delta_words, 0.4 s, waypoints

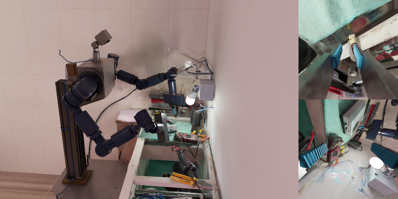R 117 723 1483, 37 39 84, -15 -87 47, 92. L 200 796 1877, 15 99 4, -77 9 63, 25. Camera 845, 0 34 94, 100 0 0

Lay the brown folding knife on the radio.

R right 0 close 1 L right 3 down 8 away 24 tipaway 4 ccw 17 tipleft 2 open 1
